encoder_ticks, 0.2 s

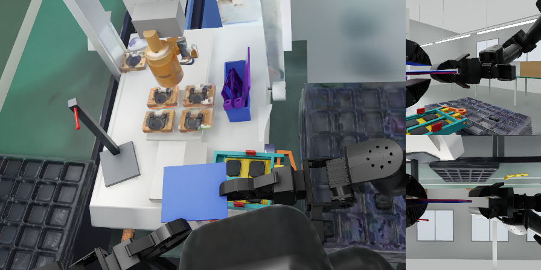R joints -66 -70 101 -130 36 -7 -21, 313 3 179, 26 97 -1, 1 0 100, 5. L joints -104 94 -138 -130 -44 -28 32, 263 107 181, 25 -97 -1, 0 0 -100, 18. Camera -1 -9 967, 50 3 -86, -25 -95 -18
1301,1253,3199,574,2462,1974,1808,5,859,3118,475,571,1545,1730,2409,18

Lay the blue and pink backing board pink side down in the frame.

1302,1248,3200,576,2464,1973,1808,0,853,3194,511,605,1567,1626,2360,19
